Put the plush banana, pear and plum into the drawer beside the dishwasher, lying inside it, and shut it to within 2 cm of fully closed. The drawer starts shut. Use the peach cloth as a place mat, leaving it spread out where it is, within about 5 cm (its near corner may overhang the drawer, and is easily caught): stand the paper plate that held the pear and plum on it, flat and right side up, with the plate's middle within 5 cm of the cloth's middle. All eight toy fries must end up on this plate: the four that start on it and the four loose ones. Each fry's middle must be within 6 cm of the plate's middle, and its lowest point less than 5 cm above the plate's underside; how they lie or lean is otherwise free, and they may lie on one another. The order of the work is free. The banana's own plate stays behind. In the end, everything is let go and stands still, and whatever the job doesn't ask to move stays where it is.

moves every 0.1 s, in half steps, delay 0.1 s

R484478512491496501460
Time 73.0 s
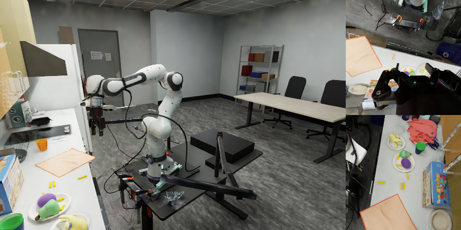C517 R391616511504596473573479435088e497543579

R466456522484490502460
R441422538471482504460
R423396548461478504460
R413382553455474503466
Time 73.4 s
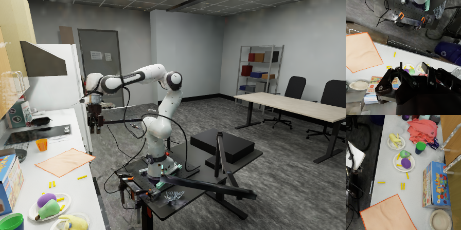C517 R384608516503593463577475442059e495543581

R407378555454472501475
R400382557454472501484
R395386556456474500493
R390394559457476499500
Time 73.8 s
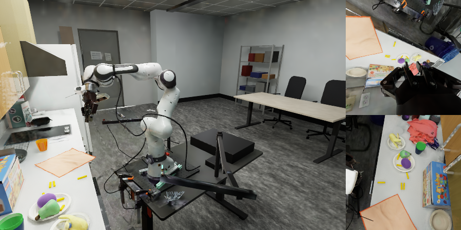C517 R373594525506583444583465456034e487542584

R386398565458478500500
R391416561466484500500
R400430557473488500500
R412440549480490500500
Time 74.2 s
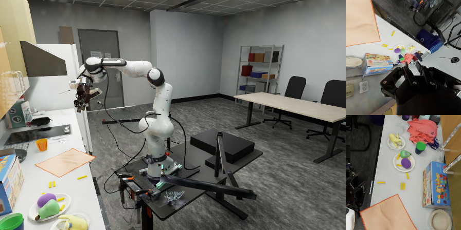C517 R359582536512566426585454473034e470541583

R419452548482494498500
R423458551483498497500
R427462555479500495500
R450468543481500494500
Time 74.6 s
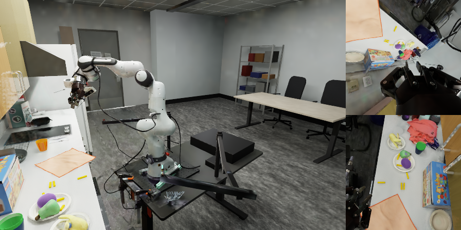C517 R346577544514560421584451478034e454542582

R453488551480504490500
R452508559483508483500
R444518565483512480500
R453514551486508483500
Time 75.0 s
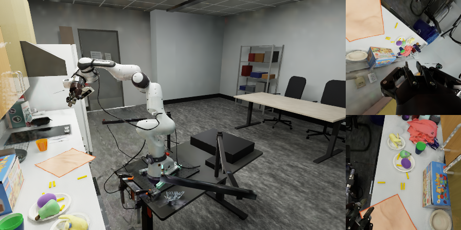C517 R339577551512553416581446477034e447549590

R456526549487510482500
R456536549490514480500
R455548554494520477500
R462536542496516484500
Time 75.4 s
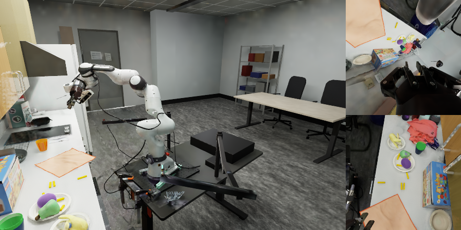C517 R333583559511547412574437475034e442556597

R463544541496518484500
R462552542496520481500
R462558542496522481500
R466570542495524479500
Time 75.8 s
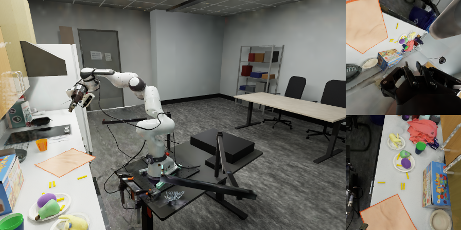C517 R328592567506543410563429470034e440560601

R473578541494524477500
R480578537493524480500
R489580533493524480500
R496582532490526480500
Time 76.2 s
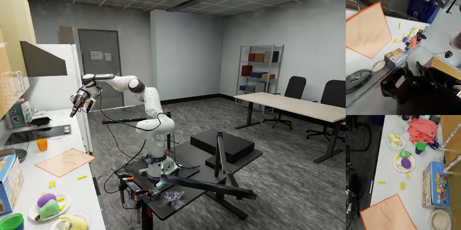C517 R325602572500540409553422466034e440564604

R502578530490526480500
R508580529489526481500
R510580525486528481500
R514580522486530481500
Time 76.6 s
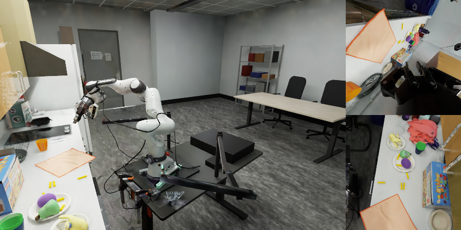C517 R326616578493538408541417463034e443566608

R511558515487524485500
R514558512487522485500
R517564513487524485500
R519574513487526485500
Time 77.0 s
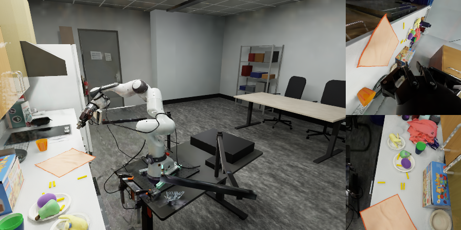C517 R328627581485534407530412463034e448567611

R517560510488522487500
R521562509488522487500
R523566508488524487500
R527574510487526485500
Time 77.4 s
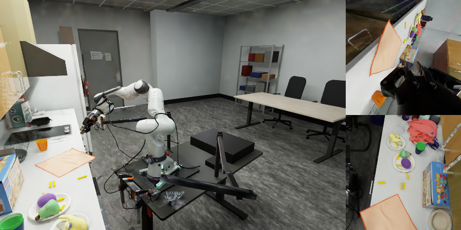C517 R332638583478531408519409464034e452568613

R522558506487522489500
R521562509487522489500
R521568509487522489500
R523578511488524487500
